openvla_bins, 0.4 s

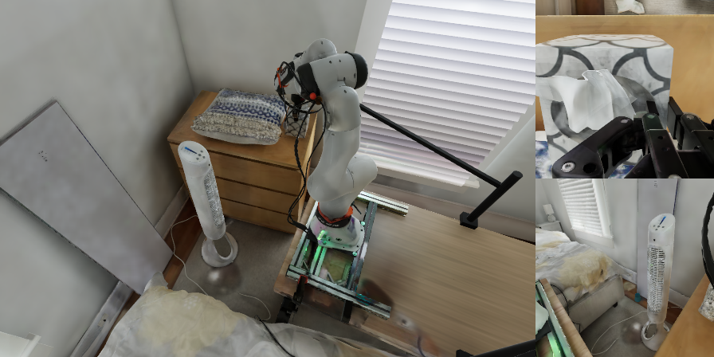R 151 -318 1502, 0 62 78, -28 75 -60, 14. Camera 1118, 0 -63 -78

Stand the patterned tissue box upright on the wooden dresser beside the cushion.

128 133 135 128 128 128 1
